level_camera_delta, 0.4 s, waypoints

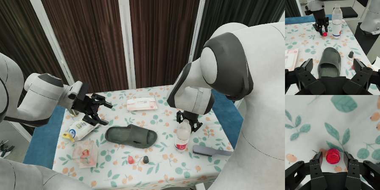R 200 794 506, -14 98 -16, 77 0 -64, 45. L -169 606 469, 82 57 -6, -7 0 -100, 85. Camera 821, -2 72 69, 100 3 0

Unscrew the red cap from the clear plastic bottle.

R504479504500500500500 L500500500500500500499
